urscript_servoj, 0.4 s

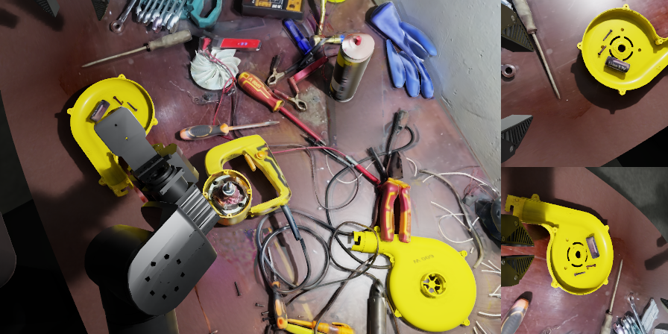R joints -12 -38 45 -144 16 59 73, 237 21 82, -13 61 -78, 98 20 0, 11. L joints -95 97 -105 -133 1 2 -81, 253 317 126, -10 -14 -99, -82 57 1, 79. Camera 275 -280 778, 15 27 -95, 87 -49 0
servoj([-0.2122, -0.6688, 0.7844, -2.5109, 0.2718, 1.0374, 1.2771]) # right
rq_move(228) # right
servoj([-1.6579, 1.6846, -1.8300, -2.3247, 0.0142, 0.0424, -1.4194]) # left
rq_move(68) # left

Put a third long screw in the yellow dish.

servoj([0.2949, -0.9620, 0.2432, -2.6626, 0.0983, 0.8660, 1.1942]) # right
rq_move(227) # right
rq_move(67) # left
